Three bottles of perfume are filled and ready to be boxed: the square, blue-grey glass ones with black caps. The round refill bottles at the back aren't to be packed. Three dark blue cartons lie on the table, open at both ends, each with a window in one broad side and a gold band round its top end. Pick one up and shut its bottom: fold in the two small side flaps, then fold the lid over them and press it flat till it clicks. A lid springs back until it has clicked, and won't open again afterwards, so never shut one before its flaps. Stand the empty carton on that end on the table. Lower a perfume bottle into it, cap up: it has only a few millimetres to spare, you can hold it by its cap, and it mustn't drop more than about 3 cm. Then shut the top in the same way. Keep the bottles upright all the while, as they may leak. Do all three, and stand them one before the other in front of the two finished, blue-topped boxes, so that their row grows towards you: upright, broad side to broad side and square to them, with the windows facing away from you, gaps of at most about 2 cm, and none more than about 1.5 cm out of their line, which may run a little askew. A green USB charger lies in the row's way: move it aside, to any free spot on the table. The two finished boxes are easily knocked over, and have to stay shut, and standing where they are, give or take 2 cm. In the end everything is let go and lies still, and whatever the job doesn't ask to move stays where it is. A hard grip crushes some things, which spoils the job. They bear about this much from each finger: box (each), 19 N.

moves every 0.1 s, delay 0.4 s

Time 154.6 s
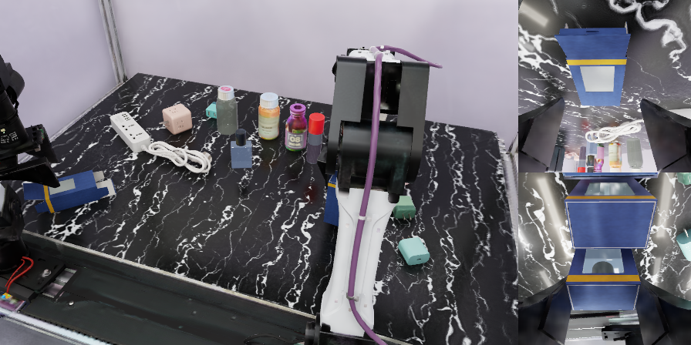C539 R544636411513597519590496457062 L395641430507600504459499591086

L495500494
L495500494
L495500494
L495500495
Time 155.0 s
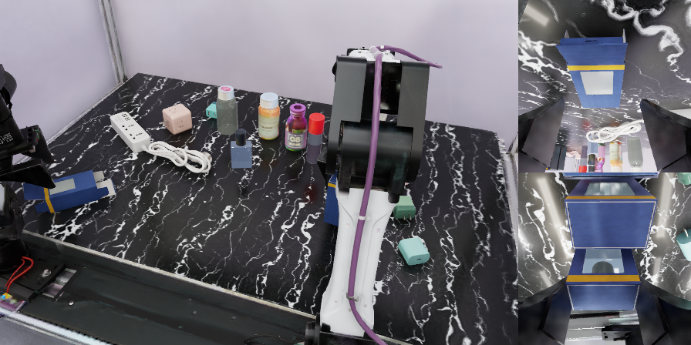C539 R544636411513597519590496457062 L394641430508600505460499592086

L496501496
L497501497
L498501498
L498501499
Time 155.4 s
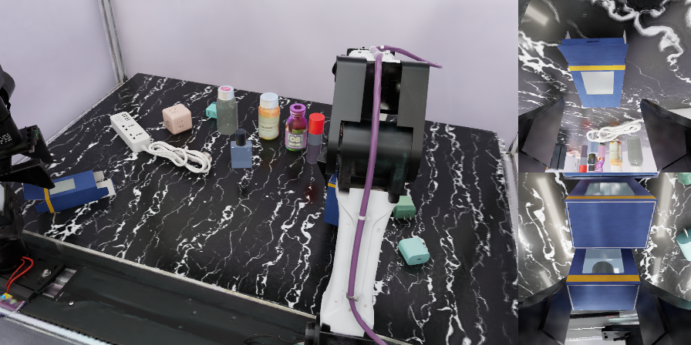C539 R544636411513597519590496457062 L393641429508600505459498591086

hold
hold
hold
hold
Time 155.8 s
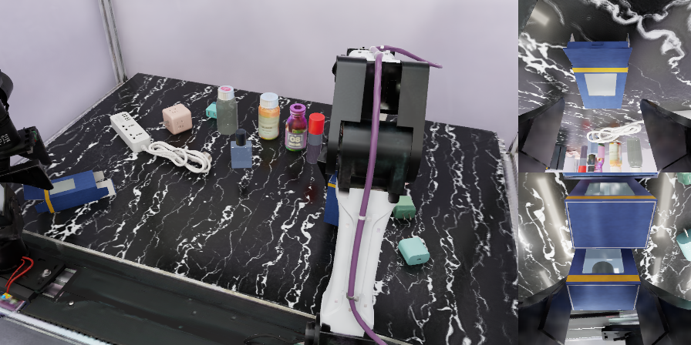C539 R544636411513597519590496457062 L393641429507600504459499591086

hold
R502502502500499500500 L500514505502499500500
R505504504501498500500 L499528509504498500500
R507506506 L500536506503498500500
